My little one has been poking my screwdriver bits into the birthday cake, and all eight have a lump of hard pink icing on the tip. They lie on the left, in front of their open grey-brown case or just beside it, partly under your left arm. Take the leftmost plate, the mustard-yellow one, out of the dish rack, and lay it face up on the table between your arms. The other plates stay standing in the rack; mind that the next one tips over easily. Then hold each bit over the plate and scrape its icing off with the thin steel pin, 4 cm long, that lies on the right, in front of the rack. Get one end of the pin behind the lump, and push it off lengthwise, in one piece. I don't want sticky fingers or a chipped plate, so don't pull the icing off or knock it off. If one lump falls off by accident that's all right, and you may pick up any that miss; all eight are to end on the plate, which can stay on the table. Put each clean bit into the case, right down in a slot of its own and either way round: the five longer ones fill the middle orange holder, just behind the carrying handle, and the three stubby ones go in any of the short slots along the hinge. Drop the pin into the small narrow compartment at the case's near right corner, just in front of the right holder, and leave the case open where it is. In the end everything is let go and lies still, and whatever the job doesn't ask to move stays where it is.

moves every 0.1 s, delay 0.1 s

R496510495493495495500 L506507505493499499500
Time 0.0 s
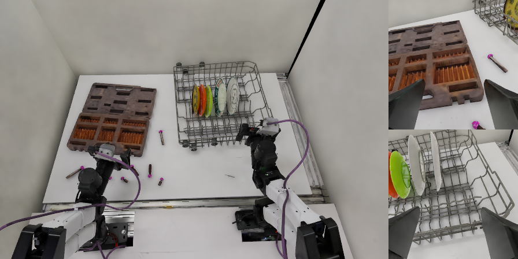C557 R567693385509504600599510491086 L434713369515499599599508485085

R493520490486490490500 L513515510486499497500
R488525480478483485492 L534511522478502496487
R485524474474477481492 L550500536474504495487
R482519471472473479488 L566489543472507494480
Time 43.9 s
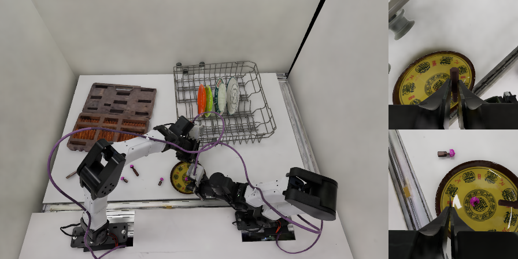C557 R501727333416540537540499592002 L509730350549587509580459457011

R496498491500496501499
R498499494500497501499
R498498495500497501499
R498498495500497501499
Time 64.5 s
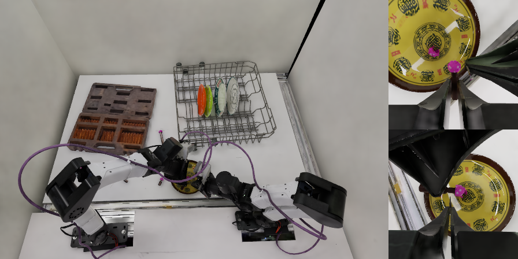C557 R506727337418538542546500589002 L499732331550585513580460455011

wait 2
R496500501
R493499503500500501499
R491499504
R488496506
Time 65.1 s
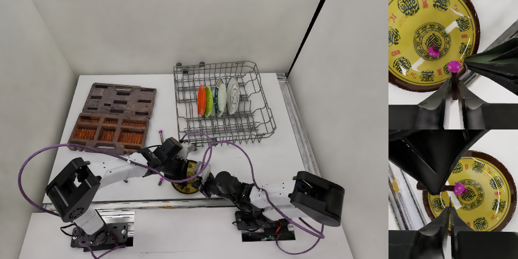C557 R506730337419541542546500589002 L498732331550585512580460455011

R487493506501500503499
R486492507501499503499
R487490505502499504499
R489489505502499504499
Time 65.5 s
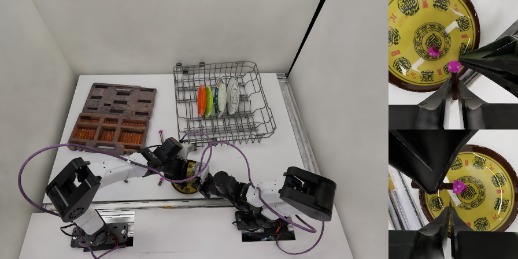C557 R506732338420542542547500588002 L498732331550585512580460455011

R490489503502499504499
R491489502501499503499
R492490504
R494491505501501502499
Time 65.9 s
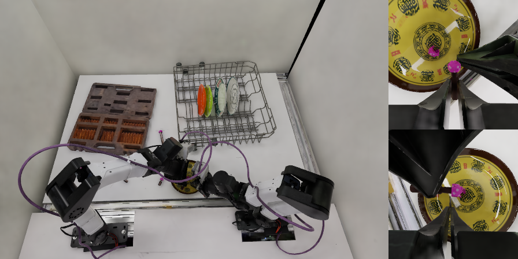C557 R505731338419541543547500588002 L498732331550585512580460455011

R495491508
R496491510501503502499
R498491514501504502499
R499491516501505502499
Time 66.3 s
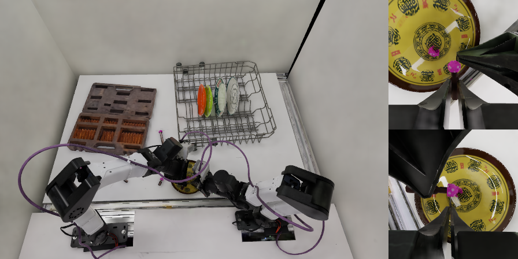C557 R506731340420541544548500588002 L498732331550585512580460455011

R500491517501505502499
R500491517501505502499
R500491516501505502499
R501491516501505502499
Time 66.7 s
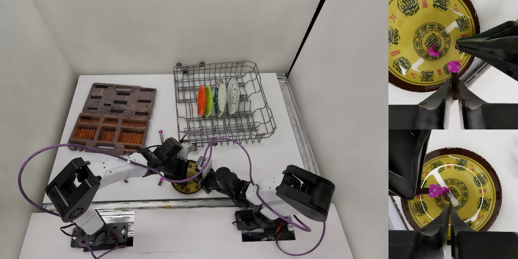C557 R509731345424541550555500584002 L499732331550585512579460455011

R501491516501505502499
R501491517501505502499
R499491512502503502499
R498491511502503502499
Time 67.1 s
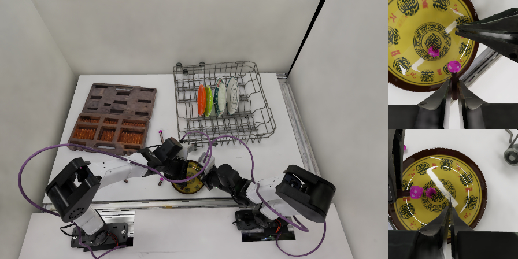C557 R512731349427541555560500580002 L498732331550585512580460455011

R497490510502503502499
R499491512502503502499
R497491510501502502499
R498491511501502502499
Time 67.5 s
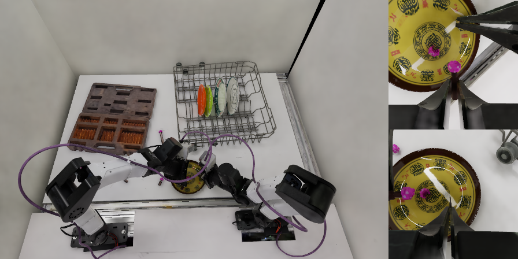C557 R513731350429541557562500578002 L498732331550586512580460455011

R497491510501502502499
R498491511502503502499
R497491509502502502499
R495491507
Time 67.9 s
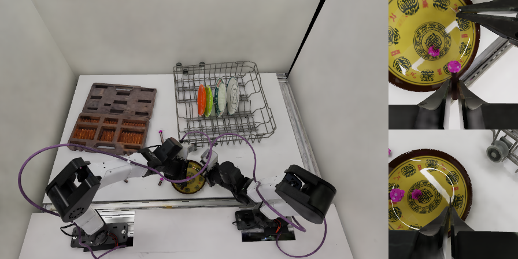C557 R514731352430541558564500577002 L498732331550586512580460455011

R494491506
R493490505
R494491505
R493491505
R494491505
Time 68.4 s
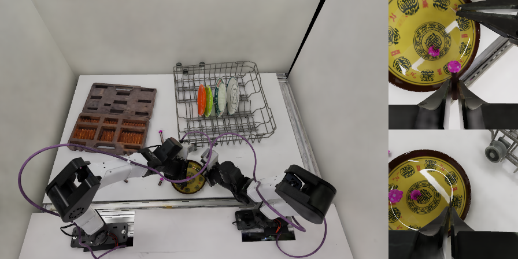C557 R514731353430541559565500576002 L498732331550586512580460455011

R495493504
R498497501
R500499500
hold
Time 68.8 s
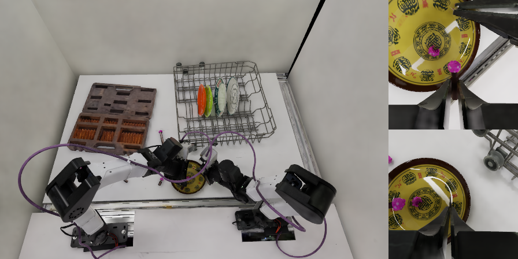C557 R513729354430539559565500576002 L498732331550586512580460455011

hold
R502503493498498498499
R503507487497496497499
R503506478497494496499
R503506471497492496499
R499506463497489496499
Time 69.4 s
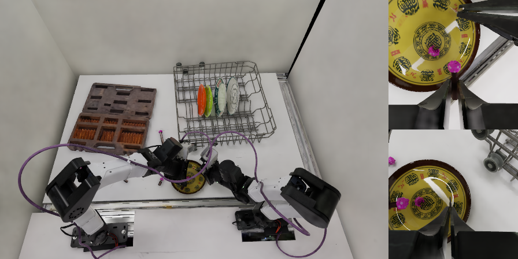C557 R512726351427537558562500579002 L498732331550586512580460455011

R499509462497488496499
R497514464497488495499
R496518468497489495499
R497517474497491495499
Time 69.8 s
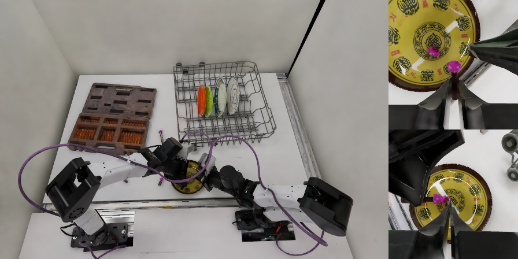C557 R508722343420534549553500585002 L498732331550586512580460455011

R498515478498492496499
R499513482498494497499
R500512485498495497499
R501512492498497497499
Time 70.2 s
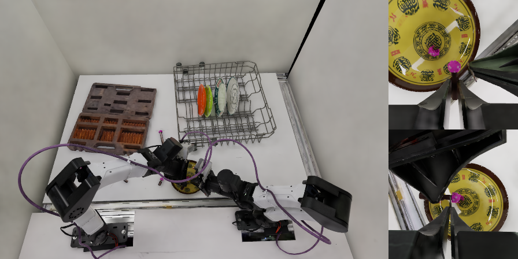C557 R505723338417535543546500589002 L498732331550586512580460455011

R502512498499500497499
R503511500
R502509501
R502507502
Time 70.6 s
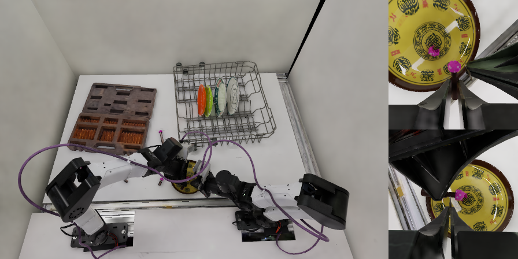C557 R505725337417537542545500589002 L498732331550586512580460455011

R502508500499500499499
R504510499499500498499
R504508498
R504508498
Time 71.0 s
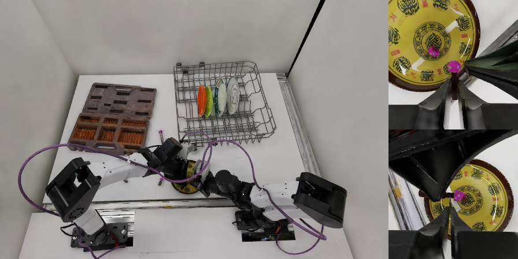C557 R505726338417537542546500589002 L498732331550586512580460455011

R504508498
R504508498
R505508498
R505508498
R505508498
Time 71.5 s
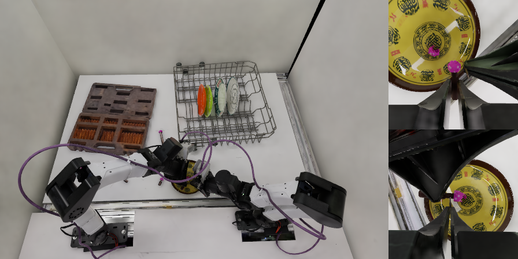C557 R505726338417537543546500589002 L498732331550586512580460455011

R504507497
R503505498
R501502499
hold
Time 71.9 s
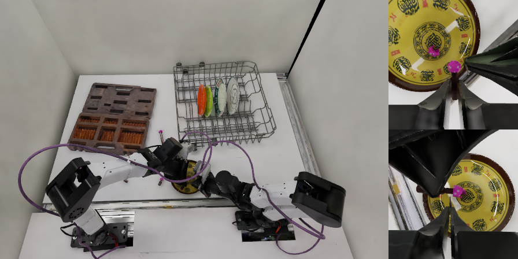C557 R506728337418539542546500589002 L498732331550586512580460455011

hold
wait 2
R496499500
R491498500501499501499
R490499502
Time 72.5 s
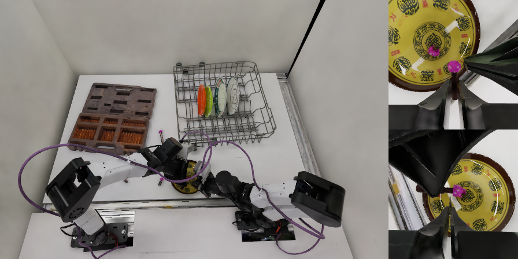C557 R506728337418539542546500589002 L498732331550586512580460455011

R488497504
R487494505501500503499
R486491506502500504499
R488490505502500504499
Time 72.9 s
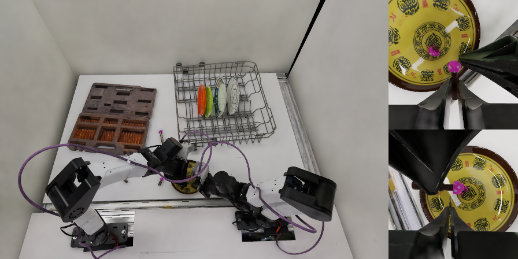C557 R506732337419542542546500589002 L498732331550586512580460455011

R489489504502500503499
R490487504502500504499
R490488504502500503499
R491488505501500503499
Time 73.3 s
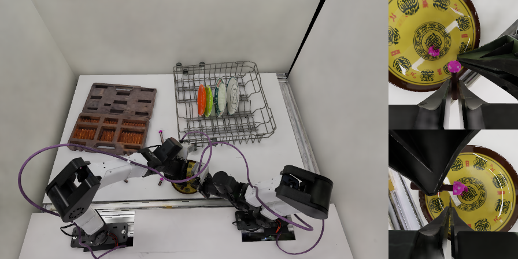C557 R506732338419542542546500589002 L498732331550586512580460455011

R492488507502501503499
R493488510502502503499
R495488511502503503499
R497488516502505503499
R498488518501506503499
R499488519502506503499
R500488520502506503499
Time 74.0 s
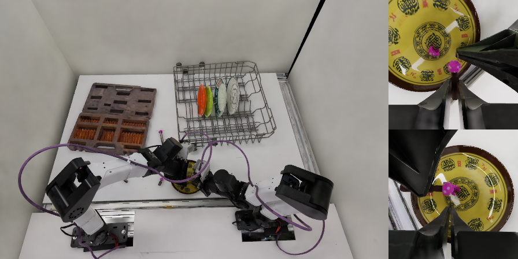C557 R507732341421542545550500587002 L498732331550586512580460455011

R500489519502506503499
R500489519502506503499
R500488518502506503499
R500488518502506503499
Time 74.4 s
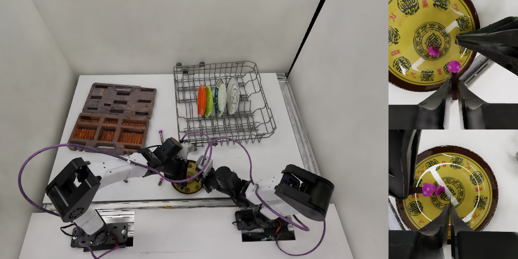C557 R510732346425542551556500583002 L498732331550586512580460455011

R498489515502504503499
R498489514502504503499
R498489514502504503499
R498489514502504503499
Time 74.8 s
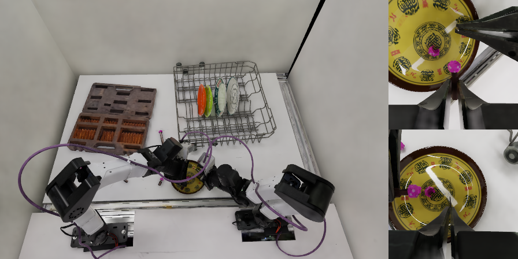C557 R512732348427542554559500581002 L498732331550586512580460455011

R497489512502503503499
R497489511502503503499
R497489512502503503499
R498489513502504502499
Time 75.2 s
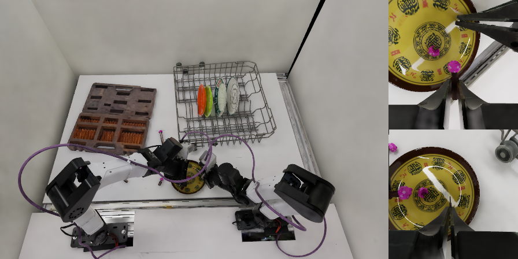C557 R513732350429542556562500579002 L498732331550586512580460455011

R497489512502503502499
R495489509502502502499
R495489508502501503499
R494489507502501502499
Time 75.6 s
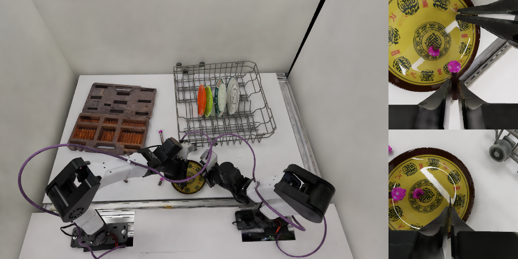C557 R514732351430542558563500577002 L498732331550586512580460455011

R494490507502501502499
R494489506
R495491506
R497494503
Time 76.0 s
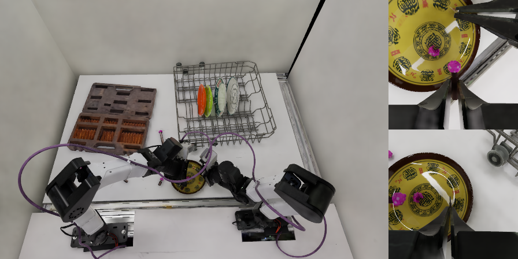C557 R513730353429540559564500577002 L498732331550586512580460455011

hold
R501502500
R501502499
hold
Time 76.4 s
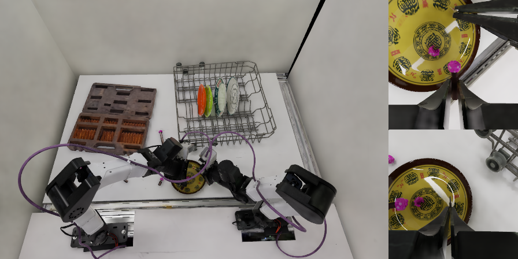C557 R512729353429539559564500577002 L498732331550586512580460455011

hold
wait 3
R502503495499499499499
R503506488497497497499
R503505479497494497499
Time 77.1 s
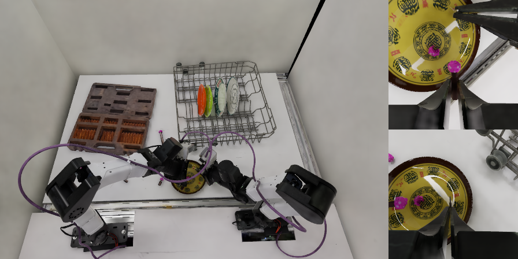C557 R513729353429540559564500577002 L498732331550586512580460455011

R503504471497492497499
R499503466498489498499
R499506463498488498499
R496511464497488497499
